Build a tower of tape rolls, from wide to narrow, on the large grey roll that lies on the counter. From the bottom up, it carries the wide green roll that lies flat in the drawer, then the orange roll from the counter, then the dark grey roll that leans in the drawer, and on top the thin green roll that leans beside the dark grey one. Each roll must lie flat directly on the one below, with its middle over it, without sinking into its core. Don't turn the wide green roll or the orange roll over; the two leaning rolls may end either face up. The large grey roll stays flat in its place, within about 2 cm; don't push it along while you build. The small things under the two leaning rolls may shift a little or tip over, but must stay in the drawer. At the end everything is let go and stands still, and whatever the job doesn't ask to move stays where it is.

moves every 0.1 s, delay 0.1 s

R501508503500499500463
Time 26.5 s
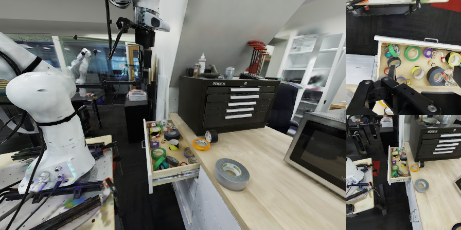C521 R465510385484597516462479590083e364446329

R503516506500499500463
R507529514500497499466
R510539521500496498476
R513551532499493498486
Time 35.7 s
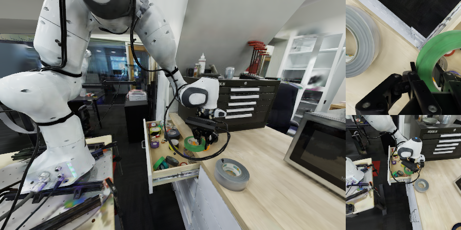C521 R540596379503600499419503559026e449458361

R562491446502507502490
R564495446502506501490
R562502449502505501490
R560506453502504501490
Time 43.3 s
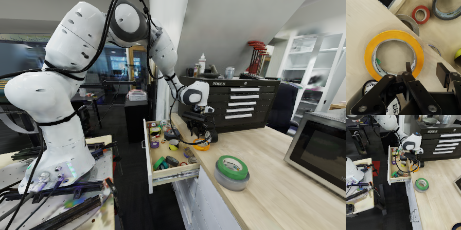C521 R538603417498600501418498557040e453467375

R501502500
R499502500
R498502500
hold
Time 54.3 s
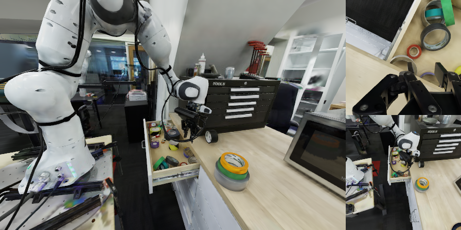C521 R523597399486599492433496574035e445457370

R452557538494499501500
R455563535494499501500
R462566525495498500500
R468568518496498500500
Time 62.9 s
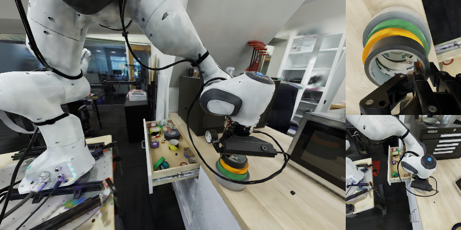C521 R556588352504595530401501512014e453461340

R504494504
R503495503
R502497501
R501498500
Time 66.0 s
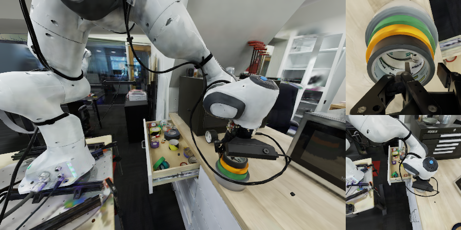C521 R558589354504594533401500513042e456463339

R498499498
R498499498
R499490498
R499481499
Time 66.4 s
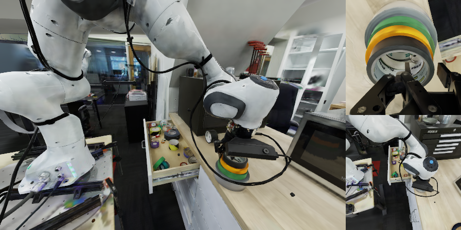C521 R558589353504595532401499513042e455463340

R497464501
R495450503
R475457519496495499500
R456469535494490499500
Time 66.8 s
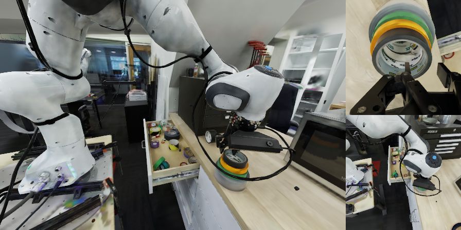C521 R559581354503595532401499513042e453460341

R437491549490485499485
R425506556487481500485
R422515555484477498488
R423519553483475497500
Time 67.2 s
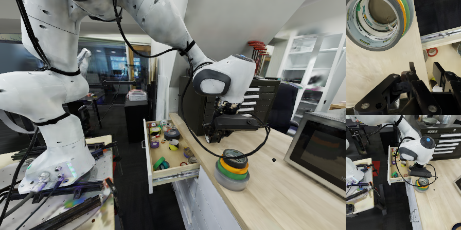C521 R545578368497597523400498497028e444453347

R424521551482472497500
R426522549482470497500
R429525548482468496500
R431526548482467496500
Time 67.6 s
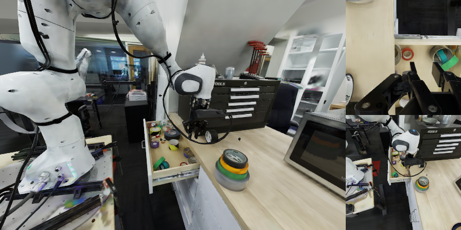C521 R524585384493600502405494468027e437449356

R433529548481466497500
R434532548482466497500
R436536549482466498500
R437541548483466499500
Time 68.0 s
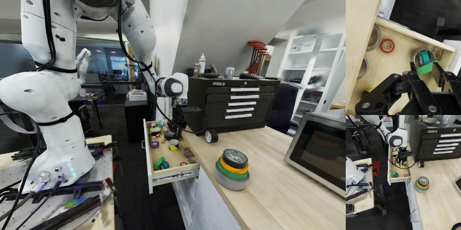C521 R504594398499598478422486439027e434449365

R439548546483468500500
R441553544483470501500
R446561539484472502500
R452567536485474502500
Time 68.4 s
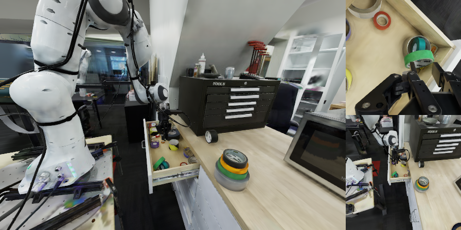C521 R486607411511591461445473421027e436454378

R466573524487478502500
R478576512489482502500
R494568499493488502500
R505559490495492502500
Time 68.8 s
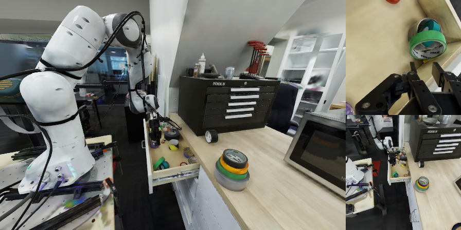C521 R475626417521585452464461415027e441467392

R508542490498495502500
R506529495501497502500
R500518502503498502500
R495510507503499502500
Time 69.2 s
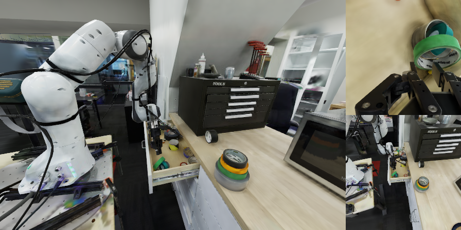C521 R479637412524582448468456416027e445477398

R492507508503499503500
R491506508503499503500
R490506507503499503500
R489506506503499503500
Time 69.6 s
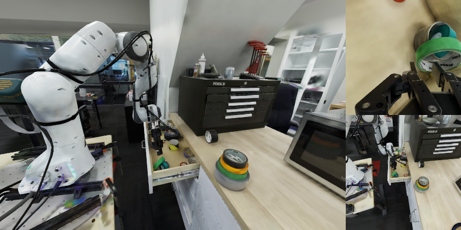C521 R480638412524582448468457416027e446478398

R489505505503499503500
R491503503
R494501501
R496499499
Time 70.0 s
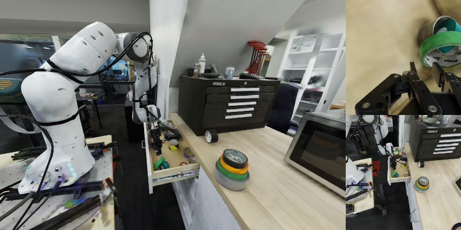C521 R478640414523584450469458415027e446478399

R498498499
R499498499
R500498499
R500498499
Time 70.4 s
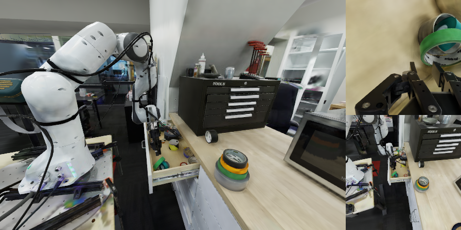C521 R477640414523584451470458414027e446478399

R500498499
R500497499
R501497499
R501498499
R500498499
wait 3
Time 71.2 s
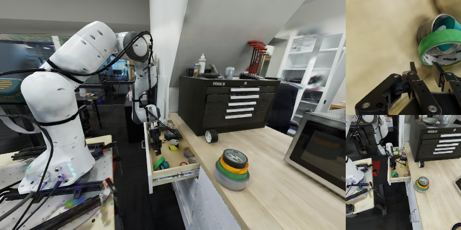C521 R477640413522584451470458414027e446478398

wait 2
R502504497
R504507494
R506511491
R508514489500499500500
R509517489
R509520489
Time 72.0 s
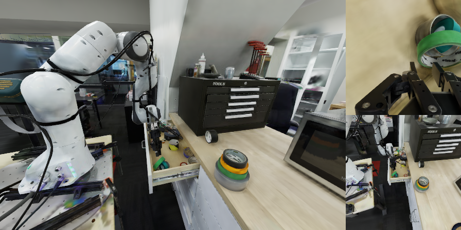C521 R478640412522584451470458414027e447478397

R509521490
R510522491
R510520494
R510518496
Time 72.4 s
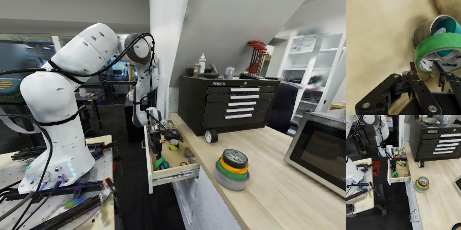C521 R478644408521585451471458414027e448480397

R510515499
R509512501
R508510502
R508510502
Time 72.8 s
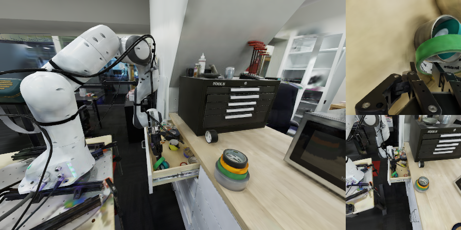C521 R479645407521585451472457414027e449482398

R507510501
R506509501
R504507501
R502504501
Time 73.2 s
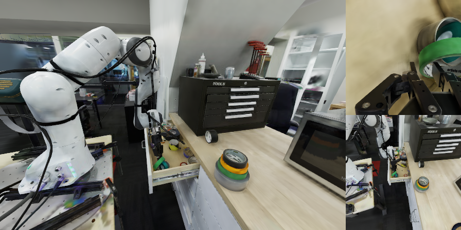C521 R481647407522585451471458414027e450483398

hold
R500498501
R499497501
R499497500500499499473
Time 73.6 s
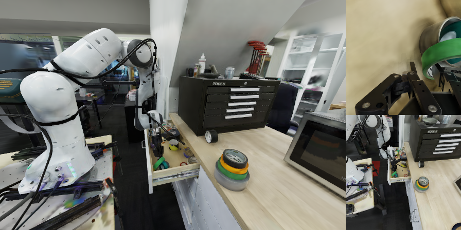C521 R481648407522584451471458414027e450485399

R499497500500499499473
R500497499500500500476
R499497498500500500486
R499498498500500500488
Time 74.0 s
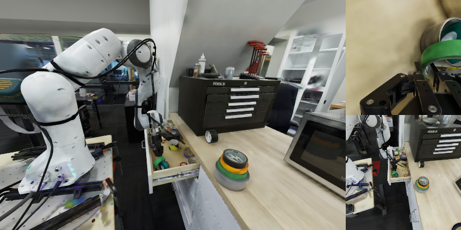C521 R481648408523584451471458414013e449485399

R499498498500500500488
R499498498500500500488
R499498498
R499498498
R498499499
R497499499
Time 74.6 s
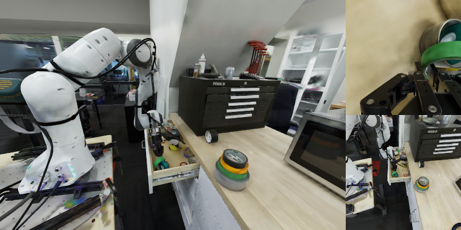C521 R482648408524584451471458414012e449484399

R497491501
R498483504
R498467508
R499453513
R503435514501503502490
R508421512502504503490
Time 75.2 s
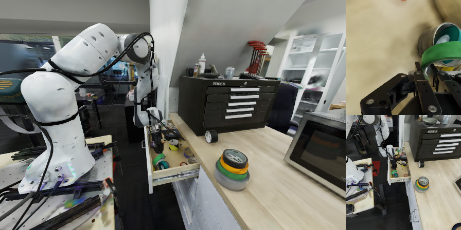C521 R482641410525585453470461413012e447478397

R518413503506508504490
R526411493510510505490
R535415481514514507490
R540421473517516508490
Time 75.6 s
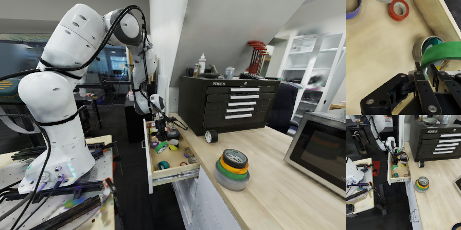C521 R488619414520589458462467413012e441463386

R545430469521518508490
R548437467524519508490
R551445466526520507490
R553450465527521507490
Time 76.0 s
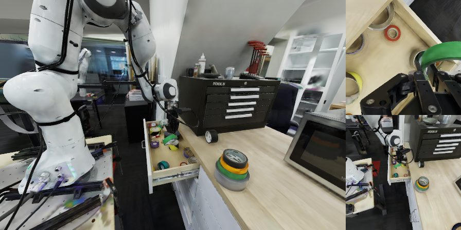C521 R503598405507596474445482418012e436451369

R556456465529521507490
R559460466530522506490
R564463467530522506490
R567466467530521506490
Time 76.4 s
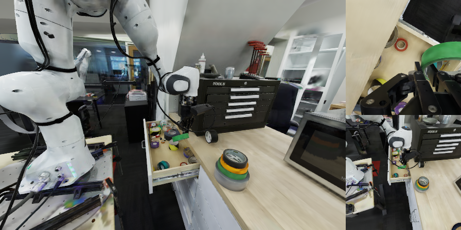C521 R520585391499600501425500433012e434447357

R568470468530520507490
R571474470531519507490
R574479470531518506490
R577482469530517505490
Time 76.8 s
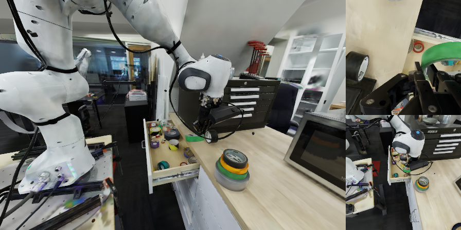C521 R538575376498596527410511457012e439449348

R580486468528515504490
R582488466527514504490
R579493467524510503490
R576497468521508502490
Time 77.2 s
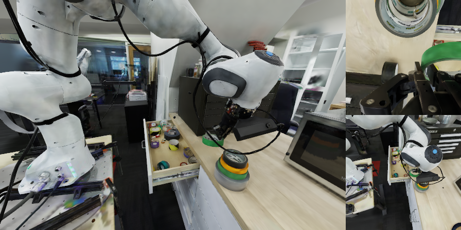C521 R556571362502588547403513479012e449458338

R565505475517505500490
R555511482513502500490
R539512493510500500490
R527511501508499500490
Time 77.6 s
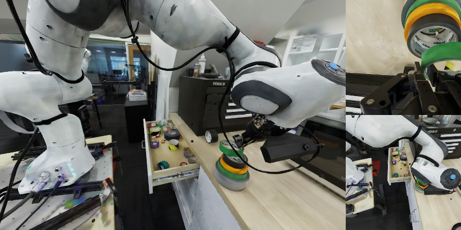C521 R572574352504583556402514487012e459470331

R518504504507499499490
R513498505506499499490
R510494506506498499490
R509492507506498499490
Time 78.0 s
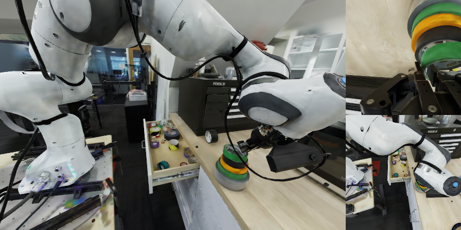C521 R575578351504582557402514488011e463476329

R508492507505498499490
R508494507505498499490
R508495506505499499490
R507497504504499499490
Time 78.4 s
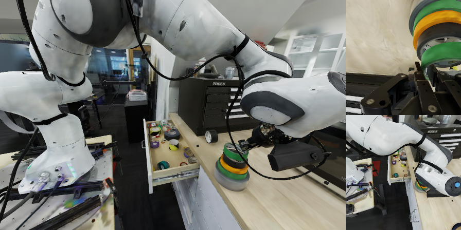C521 R576576352504581559402514487011e464476329

R505498502
R503499500
hold
R499499499
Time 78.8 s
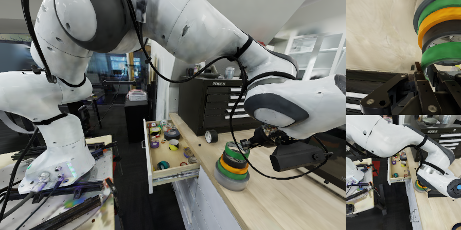C521 R578576353504579561402514487011e465479329

R498499499
R498499499
R498499499
R498499499
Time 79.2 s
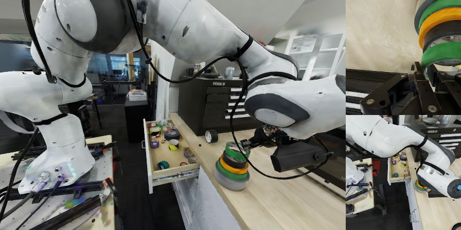C521 R578576353504579561402515487011e465479329

R497499499
R497499500
R498499500
R498500500
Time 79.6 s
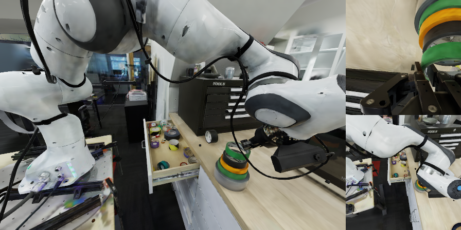C521 R578576353504579562402515487011e465479329

R498500500
R498500500
R498500500
R498500500
R498499500
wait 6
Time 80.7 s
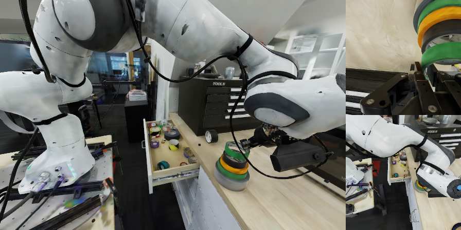C521 R577575353504579562402515487011e464478329

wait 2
R501504500
R501507500
R501510500500500501490
R502512499
R503512499500501501490
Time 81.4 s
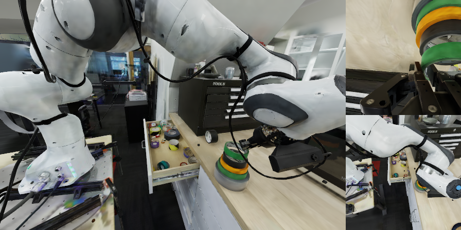C521 R576576353503579562402514487011e464478329

R504513499
R505513499
R506512499500501501490
R506510498
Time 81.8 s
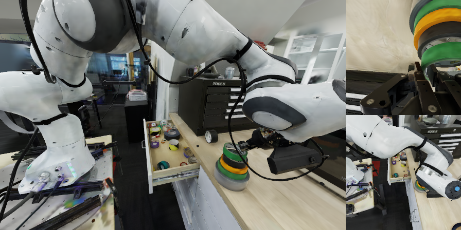C521 R576578353502578562402513487011e465479328

R507508498
R507506498
R508505498
R508505498500500500529
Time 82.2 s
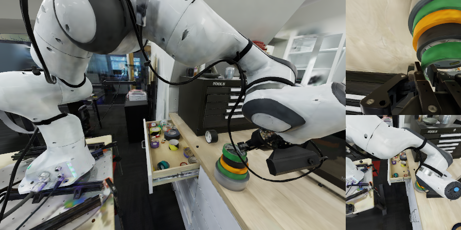C521 R575579353502578562402513487011e465479328

R508505498500500500529
R507504499499500500527
R504503500499500500518
R502502501499500501509
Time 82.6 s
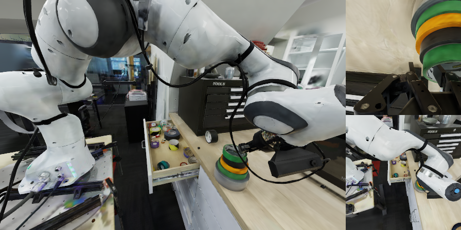C521 R577580353503578562402513487035e466481328

hold
hold
R498500500
R497500499
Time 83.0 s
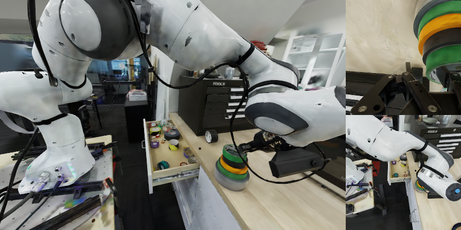C521 R578580353503578562402514487040e466482328

R497500498
R497500498
R498500499
R498491499
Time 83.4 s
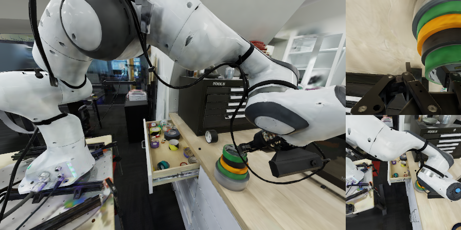C521 R578580353502579562402513487040e466482328

R499482500
R499467497
R498454494
R497448485500500499540
